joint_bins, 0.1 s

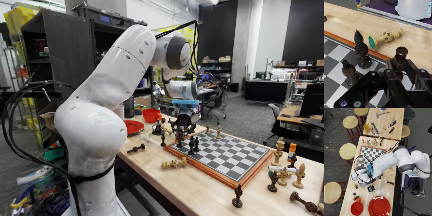R joints 3 39 19 -90 -18 68 0, 428 81 71, -74 -44 -50, -49 87 -5, 25. Camera -97 -389 391, 64 73 -24, 75 -66 0

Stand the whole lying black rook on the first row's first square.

128 128 128 128 128 128 128 1
